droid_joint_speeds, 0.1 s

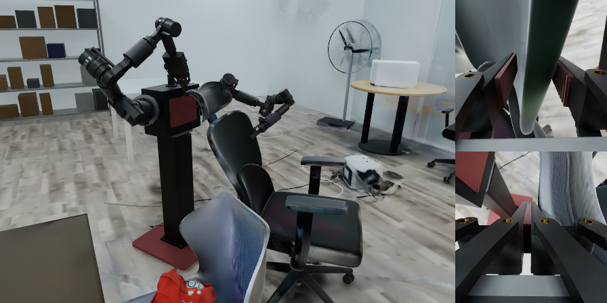R joints 56 22 3 -92 147 99 -23, 229 -208 1090, -10 49 -86, 98 19 0, 0. L joints 44 47 -63 -86 -125 70 88, 393 134 803, -26 -87 -42, -84 42 -34, 37. Camera 1330 -1475 1393, -53 78 -34, 83 56 0

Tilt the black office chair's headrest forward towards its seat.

[-0.04, 0.02, 0.01, 0.05, -0.03, 0.01, -0.06, 1.00, 0.00, 0.00, 0.00, 0.00, 0.00, 0.00, 0.00, 0.67]
